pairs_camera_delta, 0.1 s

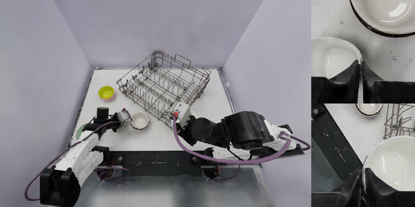R 90 110 514, -61 -2 79, 54 -74 40, 4. L -211 131 839, 53 -4 85, 56 77 -31, 3. Camera 853, 0 -51 -86

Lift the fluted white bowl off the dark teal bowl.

R: position x=+17 y=-4 z=+6 rotation rx=+1.0 ry=+2.5 rz=+0.2 grip=-4 | L: position x=-4 y=-2 z=+6 rotation rx=+1.6 ry=-1.3 rz=-0.4 grip=-3
